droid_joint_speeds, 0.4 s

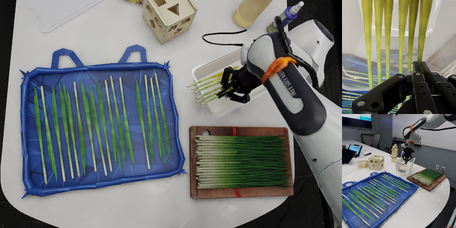R joints -23 41 11 -84 12 108 -138, 634 -92 126, -20 37 -91, -88 -47 1, 6. Camera 435 198 853, 17 -15 -97, -1 -99 15

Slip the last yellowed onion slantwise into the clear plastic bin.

[0.01, 0.01, -0.01, 0.01, 0.01, -0.01, -0.01, 0.97]
